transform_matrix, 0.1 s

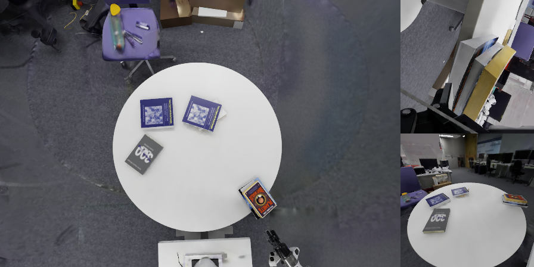R 243 -404 66, 82 47 -33, 12 42 90, 87. Camera 745 2 1168, 10 -1 -99, -4 -100 0
matrix: -0.562 0.122 0.818 0.243 0.776 0.419 0.471 -0.404 -0.286 0.900 -0.330 0.066; gripper: 0.087

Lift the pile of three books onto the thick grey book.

matrix: -0.552 0.055 0.832 0.253 0.813 0.256 0.523 -0.440 -0.185 0.965 -0.186 0.046; gripper: 0.088
